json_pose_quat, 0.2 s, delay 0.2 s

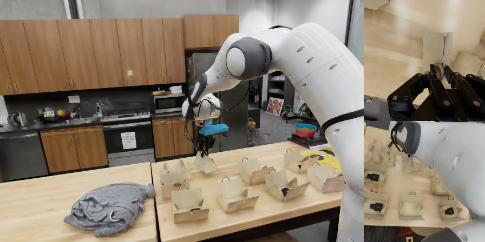R 662 106 109, 0 2 -100, -21 98 2, 26. Camera -216 438 539, 94 -24 -25, -26 -96 -7
{"arm": {"position": [0.662, 0.106, 0.109], "rotation": [0.001, -0.104, 0.994, 0.008], "gripper": 0.026}}

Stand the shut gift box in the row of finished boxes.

{"arm": {"position": [0.696, 0.124, 0.075], "rotation": [-0.004, 0.027, 1.000, 0.001], "gripper": 0.000}}
